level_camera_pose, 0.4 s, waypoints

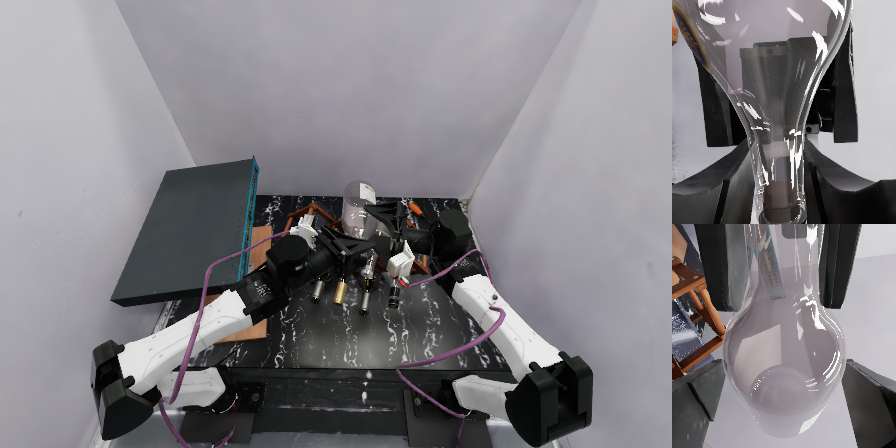R 91 507 410, -99 2 17, 0 -99 12, 87. L 82 497 334, 77 9 63, 4 -99 10, 30. Camera 875, 2 78 63, 100 -3 0
R523627352401502517500401512087 L520624334577509563504401510030

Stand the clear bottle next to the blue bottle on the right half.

R522626352401501516500401512070 L521623333579507561503400509013
